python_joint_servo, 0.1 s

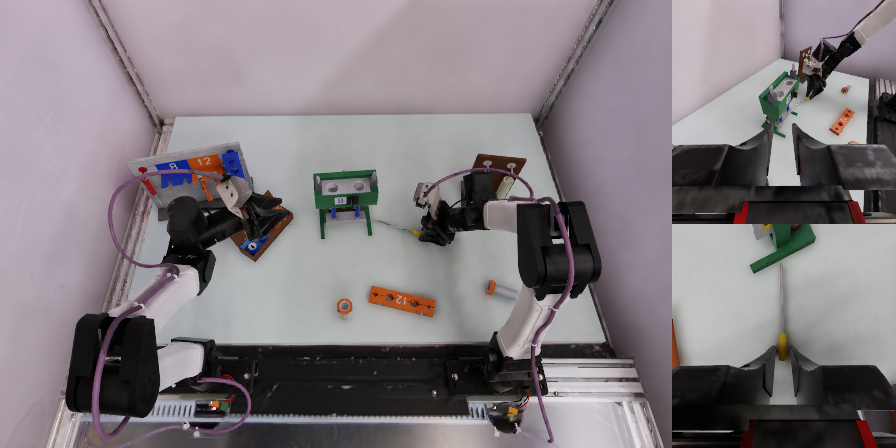R joints 4 105 51 -10 -43 -55, 353 -189 19, 28 70 -65, 93 -36 0, 23. L joints -4 67 25 41 54 1, 302 147 221, 53 -85 0, -85 -53 0, 28. Camera -179 16 960, 51 2 -86, 1 -100 -1
right.servo_j([0.065, 1.840, 0.888, -0.166, -0.755, -0.954])
right.gripper.move(0.023)
left.servo_j([-0.073, 1.177, 0.435, 0.717, 0.936, 0.021])
left.gripper.move(0.028)

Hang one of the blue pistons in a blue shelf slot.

right.servo_j([0.053, 1.751, 0.936, -0.317, -0.757, -0.964])
